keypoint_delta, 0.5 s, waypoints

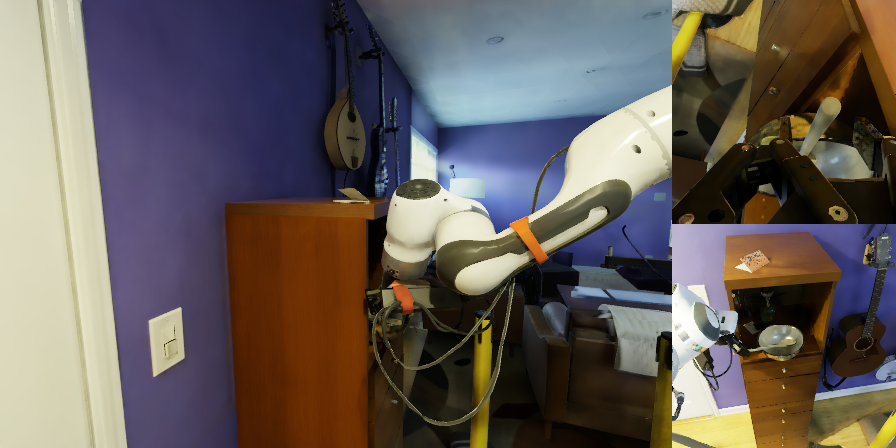R 123 303 710, -4 87 50, -100 0 -8, 50. Camera 643, 0 12 99, 100 2 0

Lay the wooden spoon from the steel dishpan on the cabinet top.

R502507499496500501505500501
